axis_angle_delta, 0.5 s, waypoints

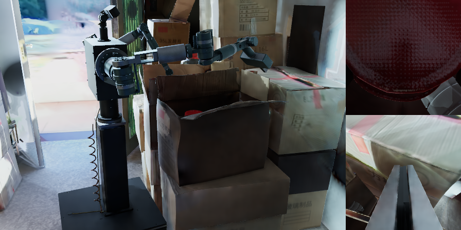R 837 -232 1101, 77 24 -59, 29 -96 -1, 0. L 374 167 757, -24 -19 -95, -63 78 0, 79. Camera -295 -1652 1468, 35 87 -34, 93 -38 0

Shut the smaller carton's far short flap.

right position: 2.5 -0.2 -4.6; rotation: -0.80 0.60 -0.02 1.2
left position: 0.4 0.3 0.3; gripper: 8.0
